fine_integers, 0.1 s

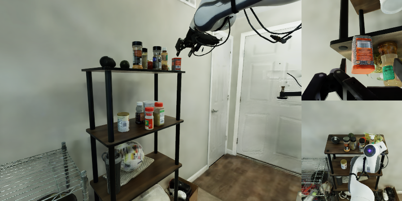R 673 -177 434, 69 -26 -68, 36 93 0, 76. Camera 122 549 308, 75 -65 -16, -65 -76 0
67262,-17747,43388,4290,22836,-1851,7585

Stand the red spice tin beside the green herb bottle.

70549,-18866,41355,4963,22581,-2245,7566
